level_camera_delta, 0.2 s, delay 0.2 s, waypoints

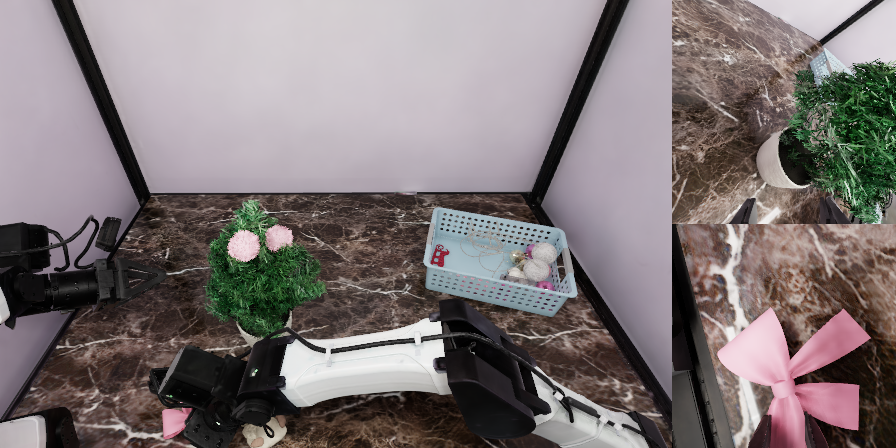R -217 635 264, -53 83 18, 33 1 94, 21. L -315 493 440, 77 38 51, 59 -72 -36, 35. Camera 668, -1 65 76, 100 1 0

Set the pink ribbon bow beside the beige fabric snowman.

R496515509501502498499 L500499500500500500501
